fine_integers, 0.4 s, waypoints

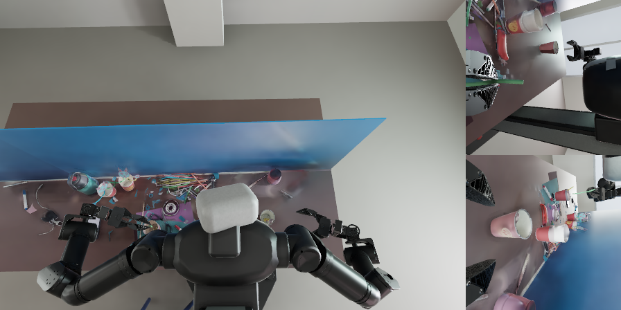R 138 -311 109, 30 90 -31, 95 -31 0, 77. L 114 356 203, -23 -88 -42, -97 26 -1, 5. Camera -16 -28 1380, 36 0 -93, -1 -100 -1
13759,-31138,10862,-17026,-12303,-12352,7684,11366,35630,20342,12809,-16738,8254,543

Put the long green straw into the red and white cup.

13683,-31133,10836,-17030,-12295,-12324,7708,11357,35851,14575,12811,-16650,8185,322
